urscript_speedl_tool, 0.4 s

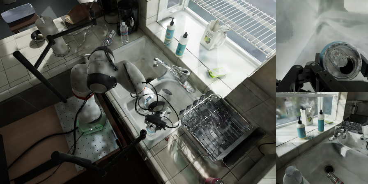R 97 1118 283, -22 86 -45, -90 -1 44, 66. Camera 1013, 0 88 47, 100 0 0

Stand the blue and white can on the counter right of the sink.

speedl(in_tool([0.000, 0.001, -0.001, 0.02, 0.00, 0.00]), a=5)
rq_move(70)
